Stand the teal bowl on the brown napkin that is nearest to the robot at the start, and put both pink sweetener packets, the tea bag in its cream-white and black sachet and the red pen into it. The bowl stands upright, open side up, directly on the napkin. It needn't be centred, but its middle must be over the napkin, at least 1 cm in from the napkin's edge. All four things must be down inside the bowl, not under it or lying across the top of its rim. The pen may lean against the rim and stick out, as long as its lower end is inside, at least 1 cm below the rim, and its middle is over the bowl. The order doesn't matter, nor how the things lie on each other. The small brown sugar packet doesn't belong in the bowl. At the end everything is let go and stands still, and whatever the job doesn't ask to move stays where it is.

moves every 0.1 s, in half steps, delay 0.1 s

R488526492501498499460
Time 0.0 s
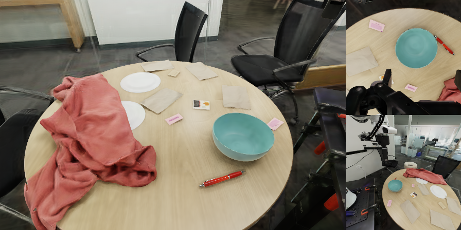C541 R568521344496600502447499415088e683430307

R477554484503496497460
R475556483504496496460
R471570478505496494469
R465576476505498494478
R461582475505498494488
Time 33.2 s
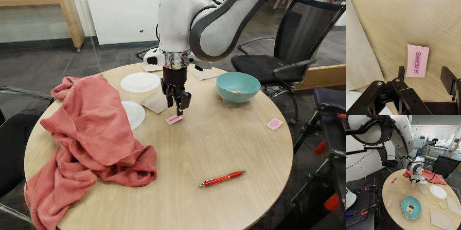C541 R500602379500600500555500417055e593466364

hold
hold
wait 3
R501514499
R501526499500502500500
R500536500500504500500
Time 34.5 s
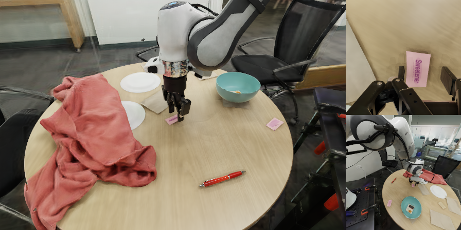C541 R501609379503600499553498415055e590470365

R487518502500502506500
R489520500502502507500
R489518500502502507500
R490514499
R490508499
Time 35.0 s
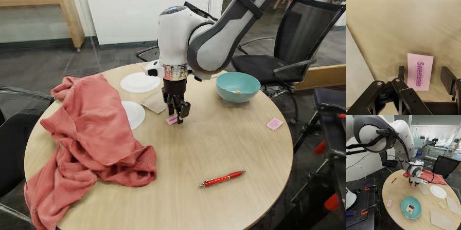C541 R500612379502600499553498415055e590472365

R490504502
R490502502
R490502502
R493504502
R496504499
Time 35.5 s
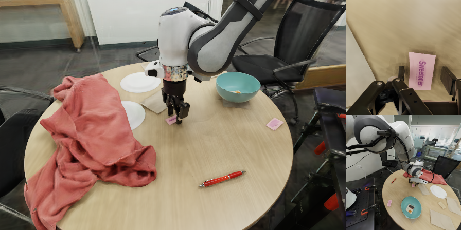C541 R499612380501600500552500415055e589472365

hold
hold
hold
hold
hold
R503498500501500499484
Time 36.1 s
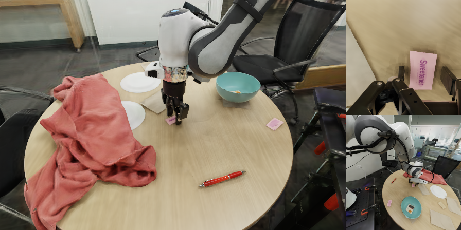C541 R499613379500600500552500415055e589473365

R503498500501500499484
R503498500501500499478
R504496501499500499488
R506494500499500499461
R508490500499500499466
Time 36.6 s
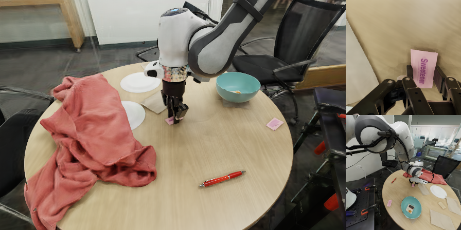C541 R498612379499600500552501415034e589473365

R508490500499500499466
R508490500499500499466
R516466504
R524442509
R555416523500498497490
R586400534
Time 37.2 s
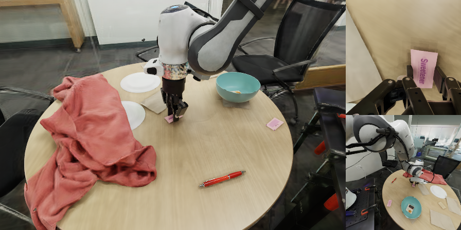C541 R498609381499600501552502415034e590471365

R582418524496496496490
R568444509494496495490
R548468490494496495490
R532486478493496496490
R522490474493496496490
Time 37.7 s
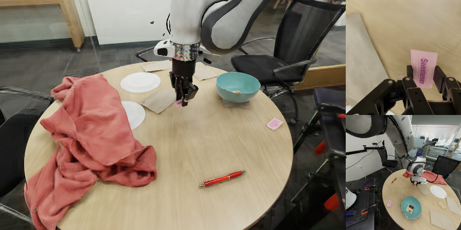C541 R506599387499600503552503414034e597461366

R519490479493496496490
R514488488494498497490
R511488497
R507492501
R504498501
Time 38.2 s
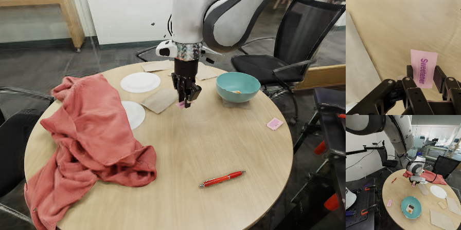C541 R508598384500600500553500415034e598459365

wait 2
R496502499
R497502500
R496502502
R496502502
R496502502
R496502502
R496502502
R516494512
R536484523500498500490
R559474536
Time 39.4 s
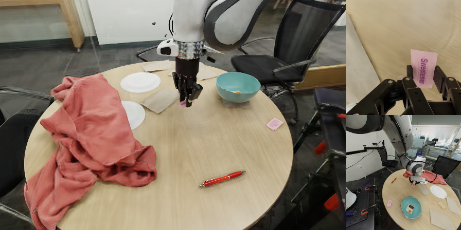C541 R510598385500600500553499415034e600458366

R578464542
R581460539
R585460535501496501490
R586460534
R586462531502496504490
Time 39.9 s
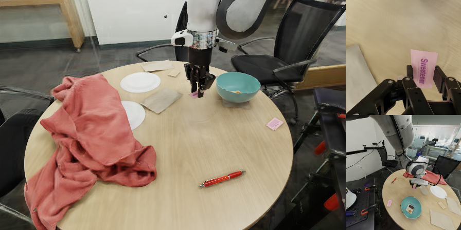C541 R522593394502600499554498416034e607453367

R588464535502496504490
R589468536502496504490
R588470538502496504490
R588476538503496506490
R586480539503496506490
